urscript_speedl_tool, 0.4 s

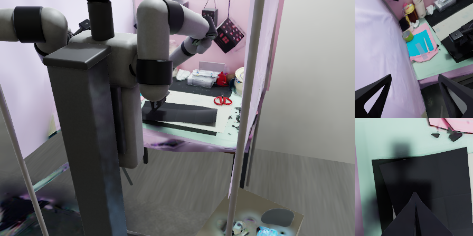R -106 690 1228, -31 94 12, 36 -1 93, 0. L -367 405 1169, 21 63 75, 74 40 -54, 89. Camera 720, 0 52 86, 100 0 0

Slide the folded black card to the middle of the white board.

speedl(in_tool([0.002, 0.005, 0.006, -0.01, 0.02, -0.03]), a=5) # right
rq_move(255) # right
speedl(in_tool([0.000, 0.000, 0.000, 0.00, 0.00, 0.00]), a=5) # left
rq_move(3) # left
